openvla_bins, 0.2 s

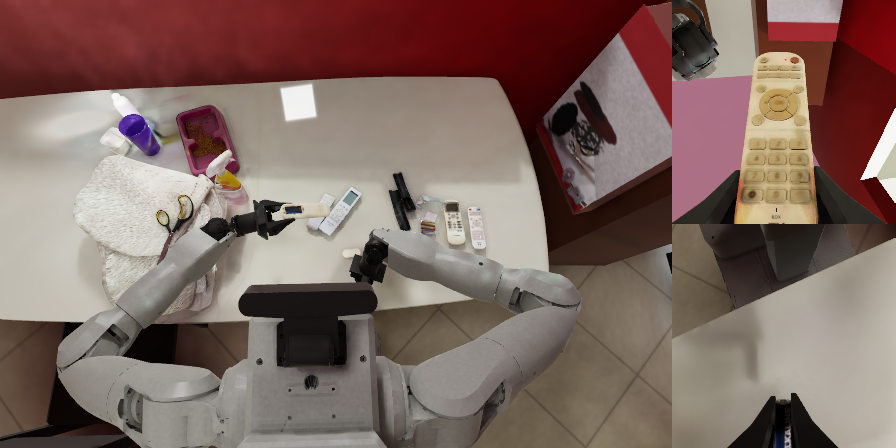R 81 186 1251, -17 64 75, -94 -32 6, 9. L -129 -32 1116, 96 -25 -13, -20 -93 31, 44. Camera 1302, 1 -31 -95

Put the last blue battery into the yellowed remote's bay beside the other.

113 107 104 117 124 154 0 128 128 128 128 128 128 0
